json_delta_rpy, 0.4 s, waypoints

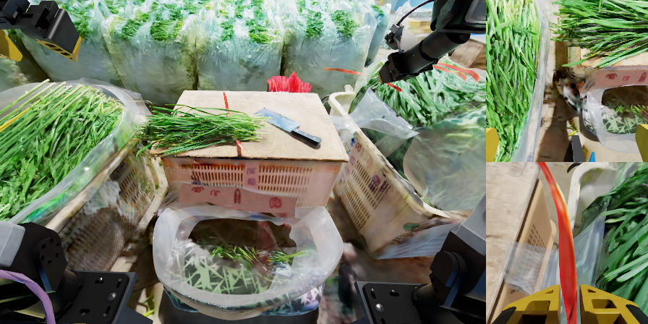R 539 -404 174, 65 9 -76, 25 -96 10, 9. L 279 346 306, 45 -2 -89, -1 -100 2, 93. Camera -73 -1 404, 72 2 -69, 4 -100 0

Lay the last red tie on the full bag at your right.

{"right": {"position": {"x": -13.7, "y": -67.8, "z": 47.3}, "rotation": {"roll": -3.5, "pitch": -2.9, "yaw": -10.6}, "grip": 0.04}, "left": {"position": {"x": -0.1, "y": 0.0, "z": 0.1}}}
